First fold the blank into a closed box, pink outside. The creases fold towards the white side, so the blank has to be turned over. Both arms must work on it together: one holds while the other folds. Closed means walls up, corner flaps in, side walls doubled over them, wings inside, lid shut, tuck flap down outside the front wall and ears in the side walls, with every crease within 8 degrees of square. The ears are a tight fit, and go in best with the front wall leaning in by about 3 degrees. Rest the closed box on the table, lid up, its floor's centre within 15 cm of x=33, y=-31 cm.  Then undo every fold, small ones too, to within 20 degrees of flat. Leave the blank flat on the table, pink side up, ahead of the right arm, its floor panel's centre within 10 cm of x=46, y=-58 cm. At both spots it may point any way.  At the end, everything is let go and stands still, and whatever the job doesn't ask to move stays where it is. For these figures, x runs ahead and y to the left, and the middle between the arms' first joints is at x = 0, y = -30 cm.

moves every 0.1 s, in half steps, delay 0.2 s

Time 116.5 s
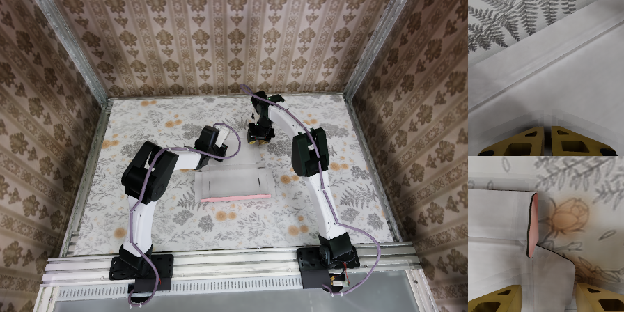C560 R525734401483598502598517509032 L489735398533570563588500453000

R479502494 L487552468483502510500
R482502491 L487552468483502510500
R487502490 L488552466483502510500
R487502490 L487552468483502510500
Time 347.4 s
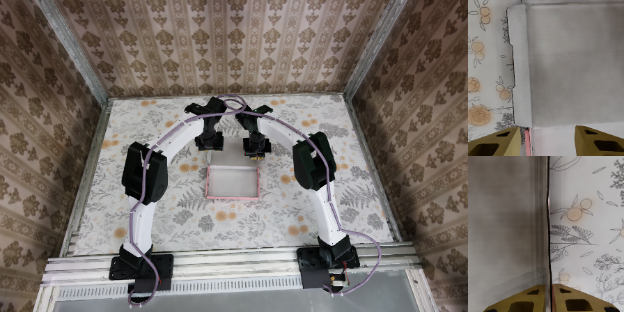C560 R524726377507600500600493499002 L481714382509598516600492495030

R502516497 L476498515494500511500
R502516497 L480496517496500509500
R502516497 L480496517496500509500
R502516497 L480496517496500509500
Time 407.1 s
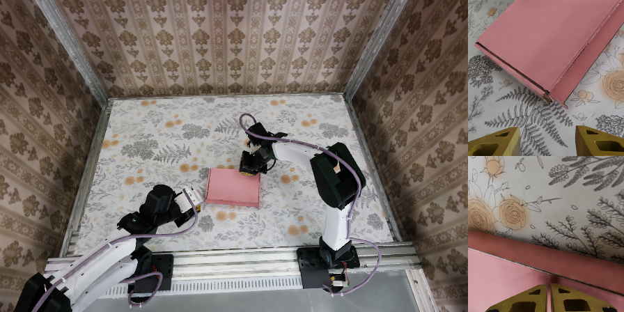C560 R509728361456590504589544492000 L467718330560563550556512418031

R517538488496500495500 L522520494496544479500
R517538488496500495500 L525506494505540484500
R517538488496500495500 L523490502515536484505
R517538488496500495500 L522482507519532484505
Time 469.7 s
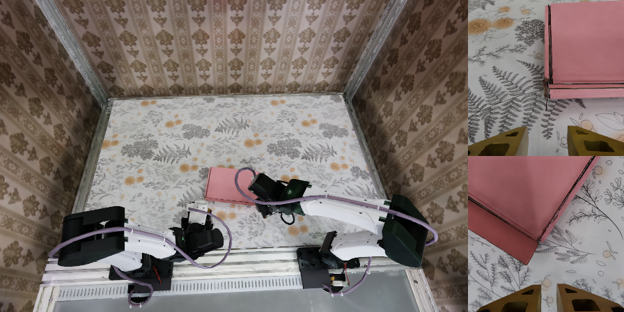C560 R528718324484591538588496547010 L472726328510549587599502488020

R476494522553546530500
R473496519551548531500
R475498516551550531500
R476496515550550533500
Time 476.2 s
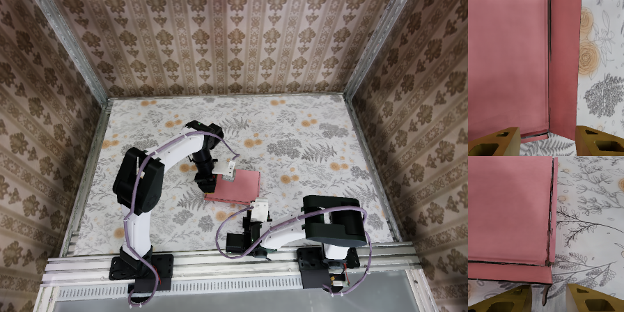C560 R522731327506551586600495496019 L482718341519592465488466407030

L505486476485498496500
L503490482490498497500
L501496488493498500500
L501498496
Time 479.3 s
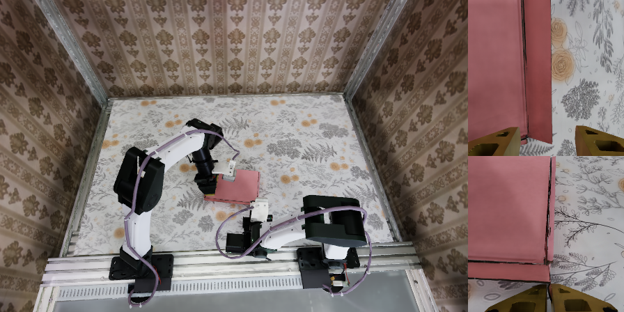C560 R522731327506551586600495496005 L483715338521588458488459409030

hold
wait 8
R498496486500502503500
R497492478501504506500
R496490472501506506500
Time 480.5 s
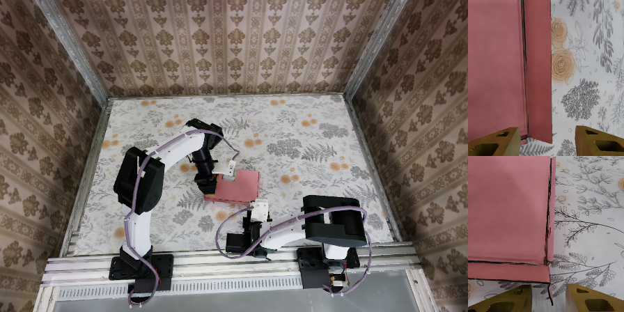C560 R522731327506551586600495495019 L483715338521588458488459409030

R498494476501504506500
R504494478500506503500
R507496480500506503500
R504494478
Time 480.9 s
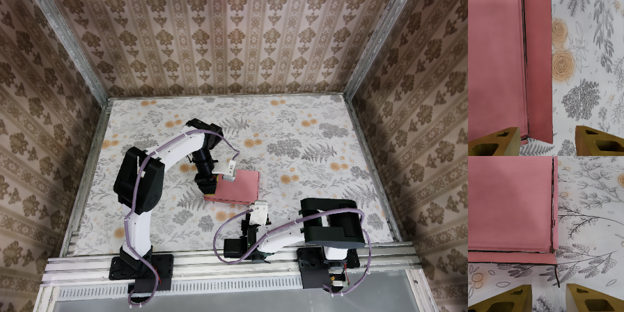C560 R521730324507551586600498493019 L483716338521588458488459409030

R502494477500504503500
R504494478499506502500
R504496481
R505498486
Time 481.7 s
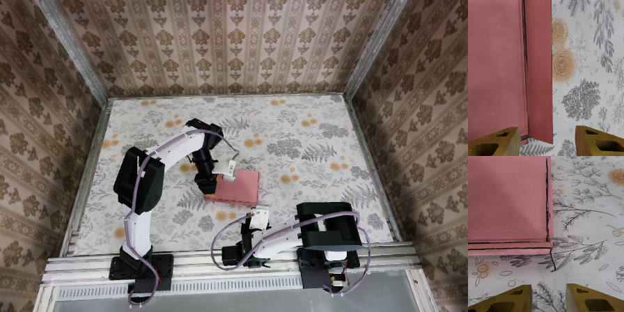C560 R521728321508550586600501490019 L483716338521588458488459409030

R502504491
R503504492
R502504494
R502502497
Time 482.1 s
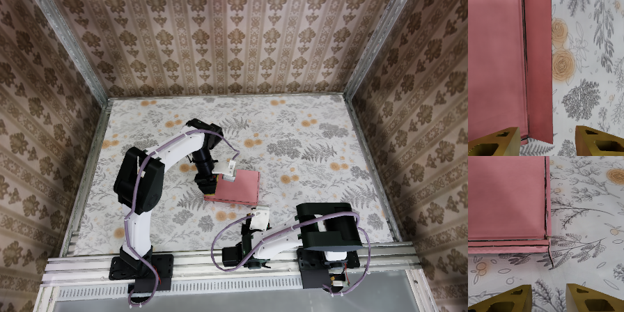C560 R521728320508550586600500490019 L483716338521588458488459409030

hold
hold
hold
hold
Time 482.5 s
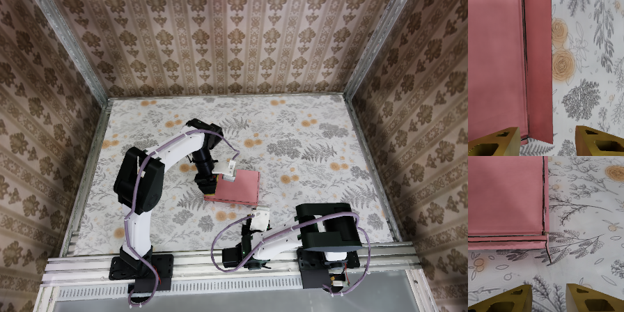C560 R521729320509551585599500490019 L483716338521588458488459409030

R504496498497488500500
R510494497494474501500
R514492495492464501500
R505486494489458504500
R490488493490454507500
R489490492489452504500
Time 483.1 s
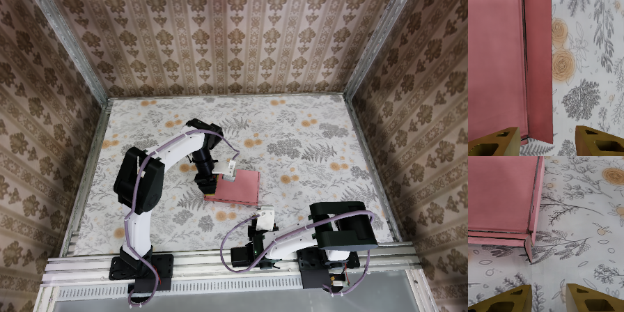C560 R526728319500554584600497501019 L483716338521588458488459409030

R489492492490450503495
R488490493489450504495
R486494499490450503495 L500518500
R484496511492450501500 L500534500497500500500
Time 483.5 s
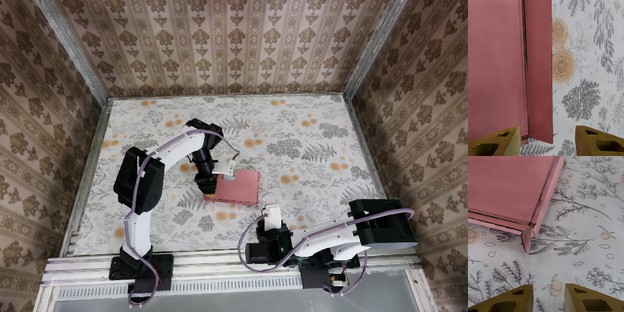C560 R529727318484559579598498521016 L483716338521588458488459409030

R480500513494448501500 L498548499
R476498512495448504500 L495554494492500501500
R470494507496452505500 L494546491492500501500
R467490507497450508500 L496528492
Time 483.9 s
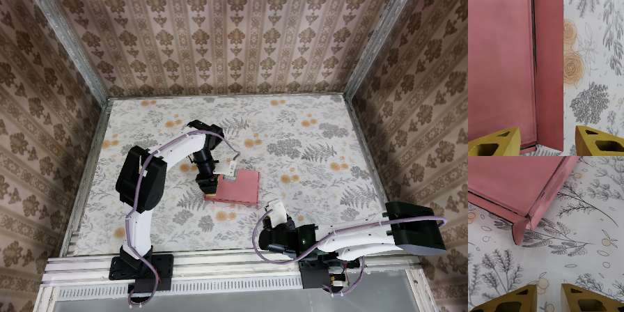C560 R533729320471566570591496542013 L484720339521588458488459409030

R467488507497446508500 L496516492
R471488508497444508495 L494508491
R467486507497442510495 L493508490
R463484502502446511500 L492508487
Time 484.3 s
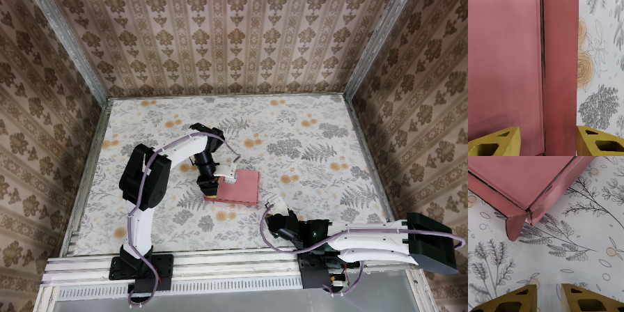C560 R534730322463572559583496556010 L484723339521588457489459410030

R463484502503446512500 L492508487
R464480505504444515500 L493506490
R466476509507452518500 L496502495
R461470505511460518500
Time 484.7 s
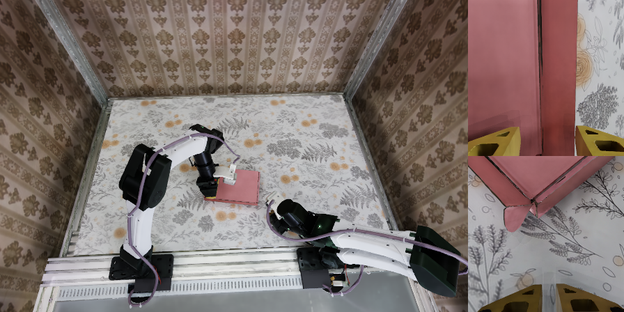C560 R536732323456577546571499570006 L483724338520587456489457410030

R456466502513468520500 L502498497
R460464507514478521500 L502498497
R463464512516484519500
R467464517516490519500
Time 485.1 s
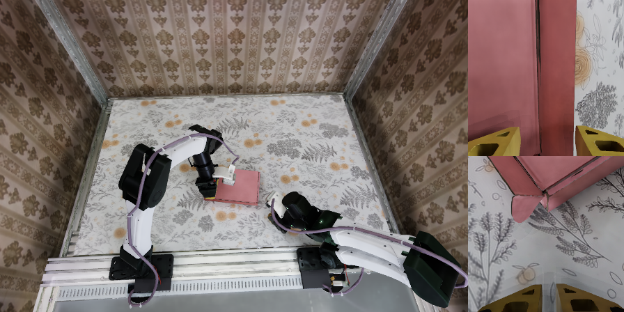C560 R535733322450578538562502578006 L483724338521587455489457410030

R470466520516492519493
R476470519515496516493
R481474516512498514500
R487482510508500509500
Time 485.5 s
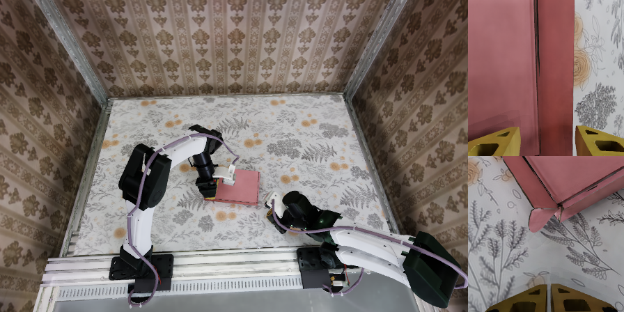C560 R533731322446576537559502581000 L483724338521587455489457411030

R494490505504502505500
hold
hold
R503504500
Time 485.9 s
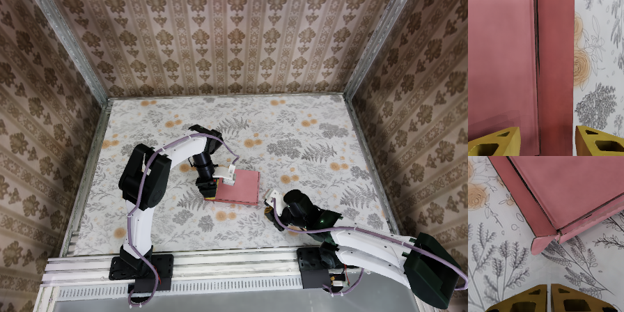C560 R531728324442571540558502581000 L483724338521587455489457411030

R503504500
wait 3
L500504500
L500508500503500500500
L500512503
L502514504506500499500
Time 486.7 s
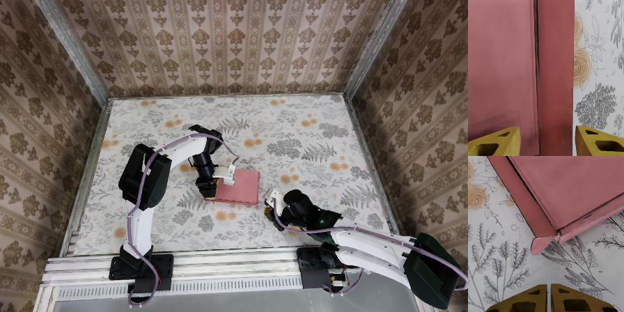C560 R531728324442571540558502581000 L483724338521587455489456411030

L502510507510500497500
L502510507511500498500
L501504508516500499500
L500498513520500497500
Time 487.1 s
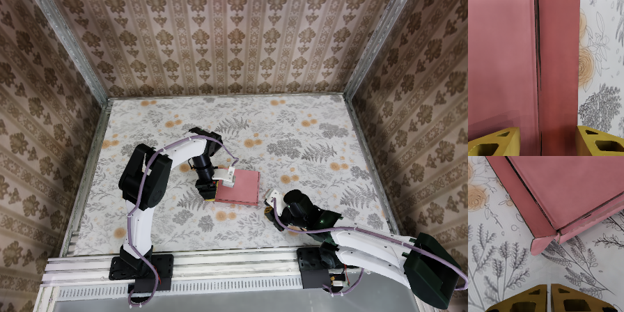C560 R531728324442571540559502581000 L482727337521587455489457411030

L500500513521500498500
L500500513520498500500
L500500513522498501500
L500500513524500501500
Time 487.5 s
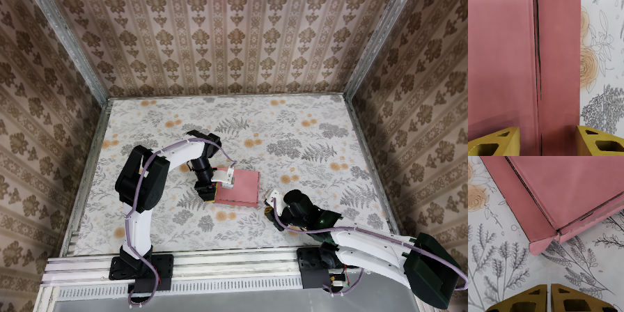C560 R531728324442571540559502581000 L482727337524588459487461409030

L499502512526500502500
L499502512526498502500
L499500512525498504500
L500500510525498504500
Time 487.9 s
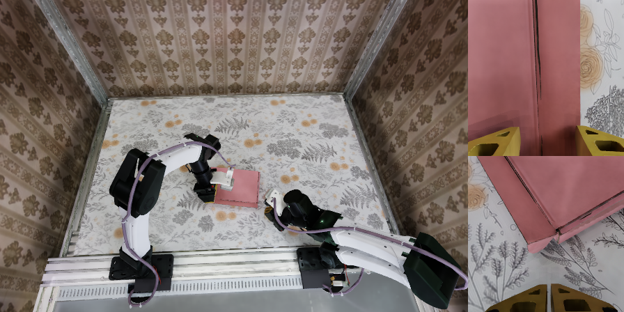C560 R531729324442571540559502581000 L482727337525590465486468406030

L500500510525498504500
L500500510525496504500
L499500512525496504500
L499502512523496502500
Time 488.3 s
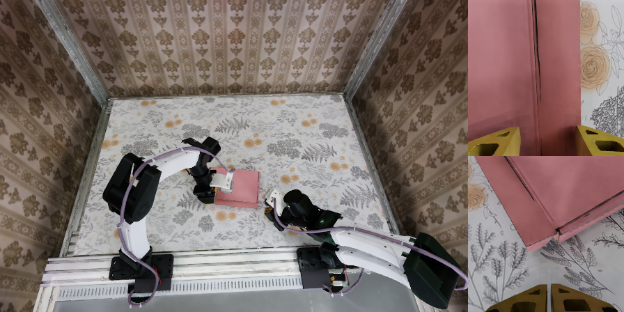C560 R531729324442571540559502581000 L482728336526593473486476404030

L499502512523496502500
L499502512523496502500
L499502512525496504500
L498502509525494504500
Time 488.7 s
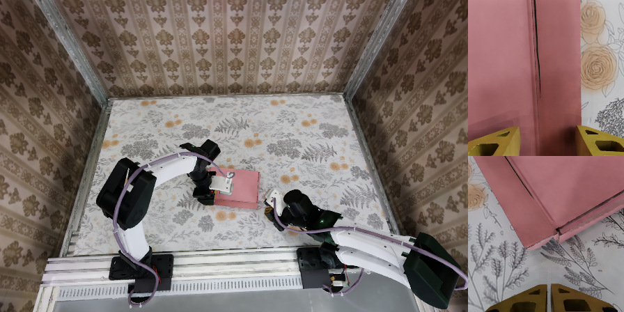C560 R531729324442571540559502581000 L482728336527594480485484402030

L498502509523494502505
L497502510523494502505
L499500512518494503500
L499500514514494505500
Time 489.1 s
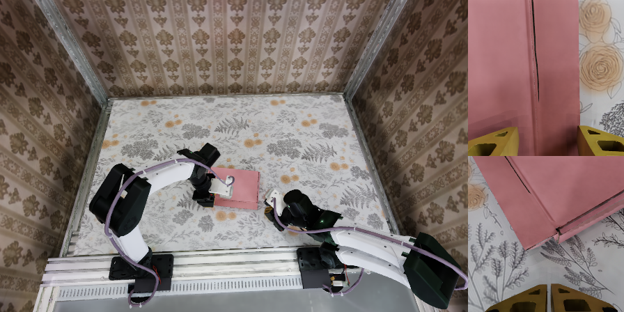C560 R531729324442571540559502581000 L482728336528596489485493401035

L499500514511494506500
L499500514509494504500
L499500514509494504500
L499500514509494504500
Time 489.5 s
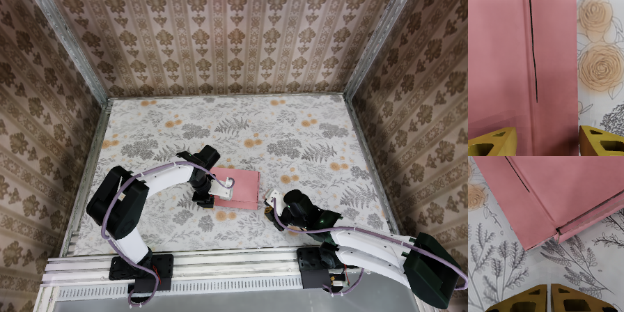C560 R531729324442571540559502581000 L482729336527596491485495401035

L499500514509494504500
L498500513508494503500
L498498513509496502500
L498500513509496502500
L498500513508496503500
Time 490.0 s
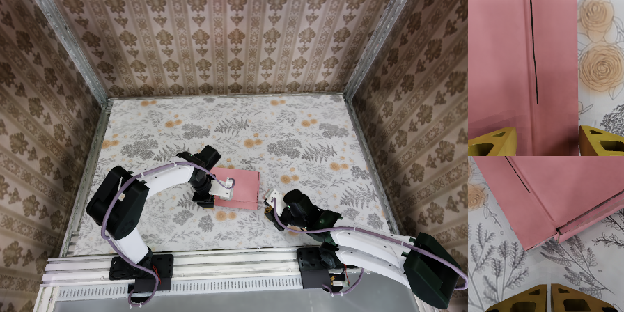C560 R531729324442571540559502581000 L482729336527596492485495401035

L497498510506496502500
L498498509506496502500
L498498509
L498500509
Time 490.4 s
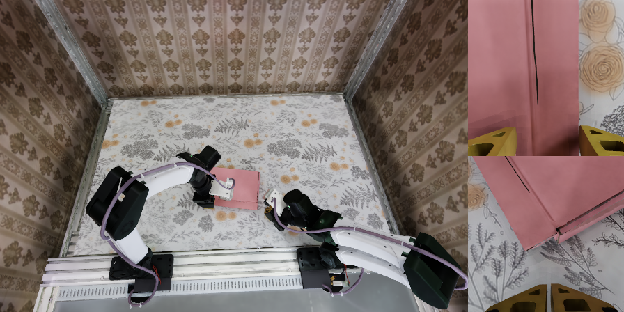C560 R531729324442571540559502581000 L482729336526596493487496401035

L498498506
hold
hold
hold
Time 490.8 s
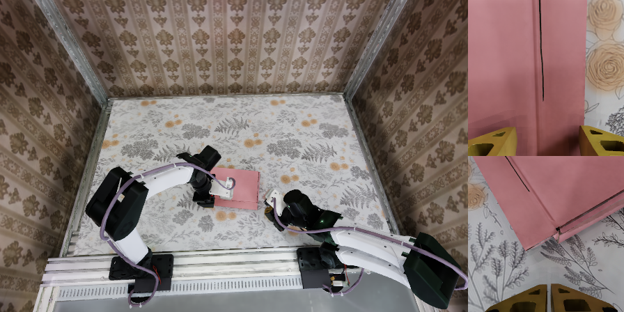C560 R531729324442571540559502581000 L482729337525597495488498401035

hold
hold
L501492498
L498486499
L498458499
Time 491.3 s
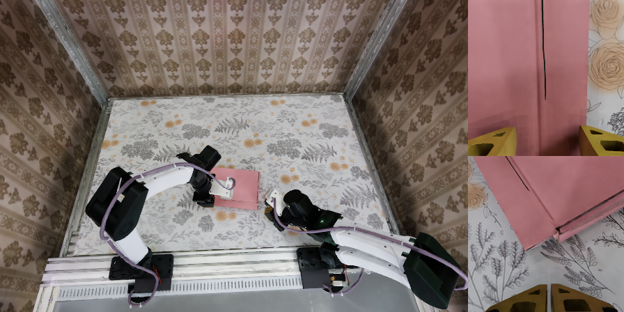C560 R531729324442571540559502581000 L481729337525597495488499401035

L501428498
L514430508494486498500
L524444521490470497500
R488496486503514502500 L526470522484458501500
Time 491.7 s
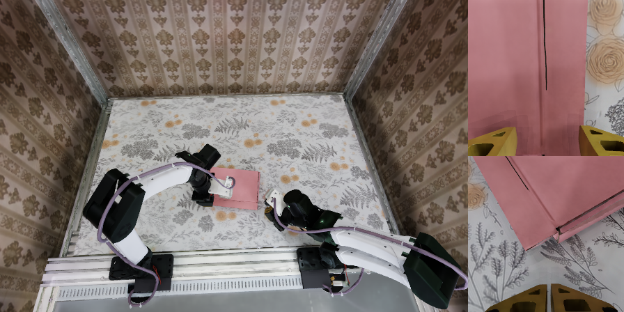C560 R531729324442571540559502581000 L482723338525597498489501401035

R476492472506528505500 L524490521479450502500
R469488461508542509500 L526502522475446503500
R477484475510558513500 L528504523475444503500
R472486507515570516500 L531502526478444503494
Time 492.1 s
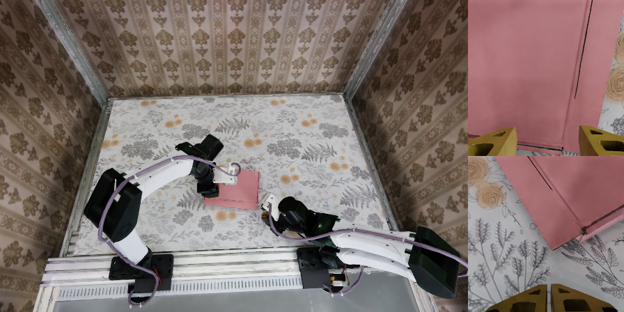C560 R526728317443571541559500581000 L485719344526596500511497401035

R457484533520576520500 L531500526478444503494
R437474547525576527500 L531500526478444503493
R423466545529574535500 L532502524478444503500
R415460539531568539500 L533502523478444503495
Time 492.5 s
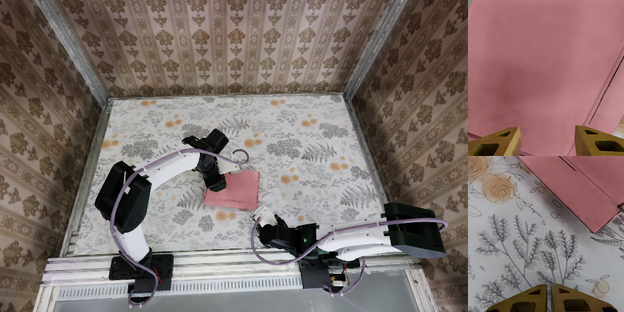C560 R522734315461571559577491563000 L489719349526597501538491408028

R420470532531566536500 L533504523478444503500
R433480529530564530500 L533504523478444503495
R445488526529562522500 L533506523478444503500
R478498529523546512500 L533506523478444503494
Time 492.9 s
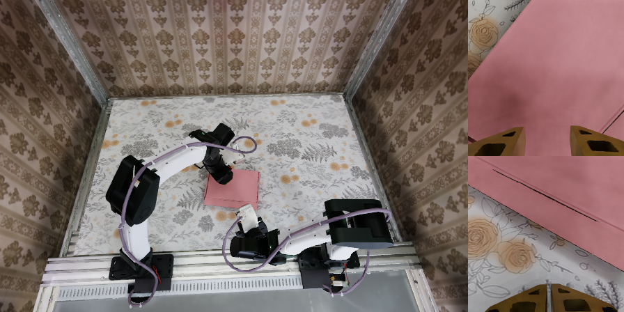C560 R505732318472558576593497537000 L493718355525597502562486423022

R509506532518530503500 L533506523476444505500
R529514535514516495500 L532508521476444505495
R526520535512510494500 L532508521476444505500
R524518531510508493500 L530510517476444505495
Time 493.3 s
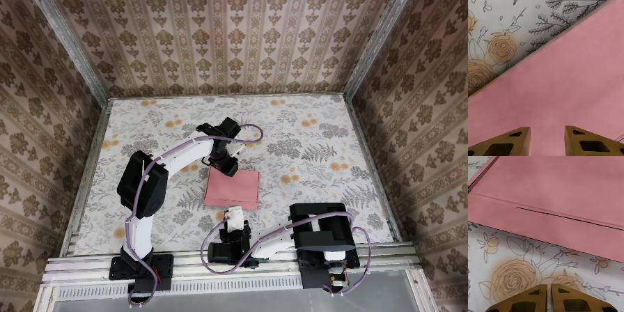C560 R498732320480552583598504521000 L498718360525597503580481444016

R522512521509504492500 L530510517476444505500
R516504522509502492500 L528512519476444505500
R515504529509502492500 L528512519476444505500
R516504535508502489500 L521532531479460504500
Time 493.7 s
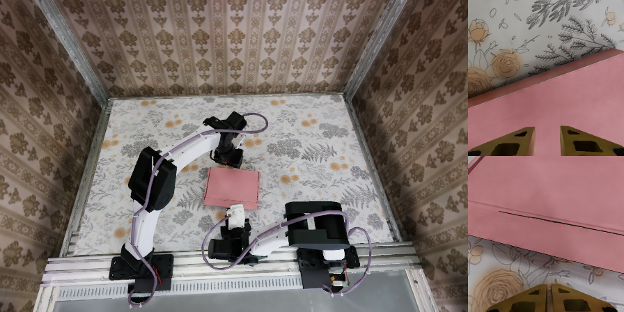C560 R498734323481551584598504519000 L502717365524597503592478469011

R515506534508502489500 L515546539484476505500
R513506525507502490500 L507552533485488506500
R515500516506500489500 L501540516488494506490
R516492512506500489500 L495524504489496504490
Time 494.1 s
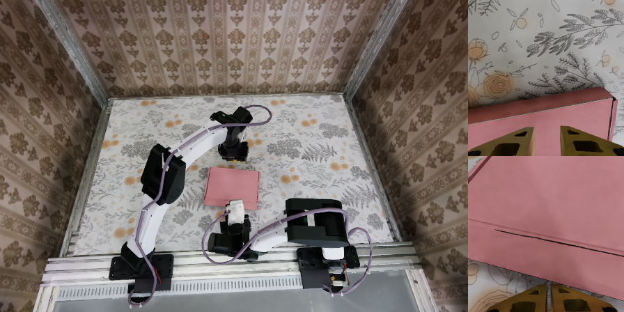C560 R498733327482550585598504518000 L507720372524597502596477485011

R517486510506500489500 L494526501492498504500
R517480510504502491500 L497534500493500502500
R517476510503502492500 L497542500493500502500
R517476510505502494500 L496542499493500502500
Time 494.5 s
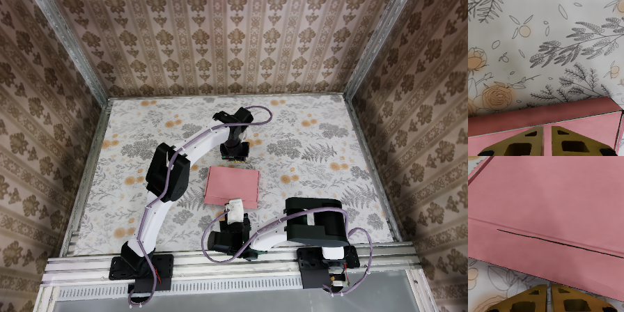C560 R498733327482549585598503519000 L507722372523597501596478486000

R516476509505502494500 L497546498493500502500
R514478508503502492500 L497546500493500502500
R516478509504502491500 L499546502494500501500
R514476508503502492500 L500548503494500501500
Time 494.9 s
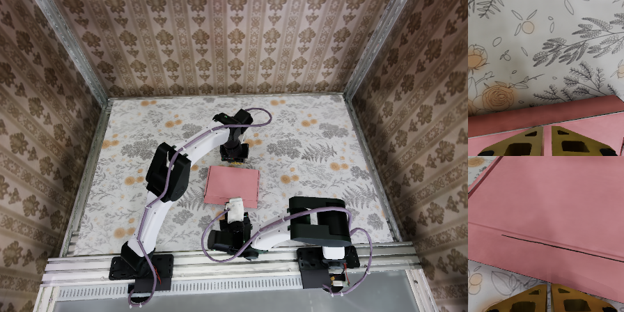C560 R498731328482549585598503519000 L506725371522598500597478486000

R511474508505502494500 L499550502493500502500
R511476508504502495500 L500544503493500502500
R508478509504502495500 L499540502493500502500
R508480509504502495500 L499538502493500502500
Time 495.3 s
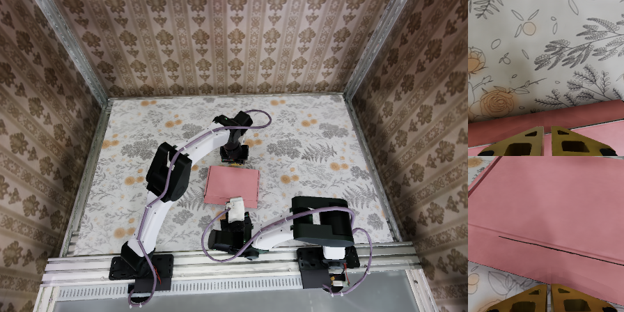C560 R499730328482549585598502519000 L506727372522598500597478486000

R508482509504502495500 L497534500494500501500
R508482509504502495500 L497534500493500502500
R506482509504502495500 L497534500493500502500
R504484508 L497530500493500502500
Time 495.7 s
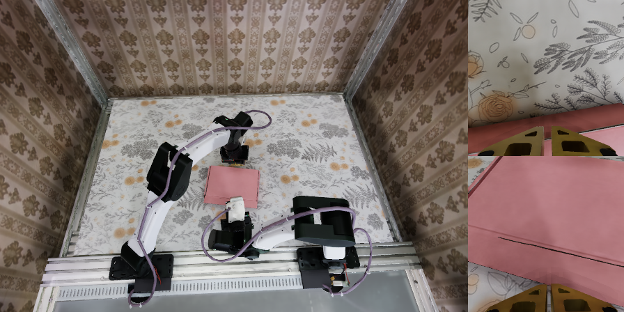C560 R499730328483550585598502519000 L506728372522598500597478486000

R504488505 L499524502
R505494504 L502512501
R503496502 L503498502
R503498502 L506492502
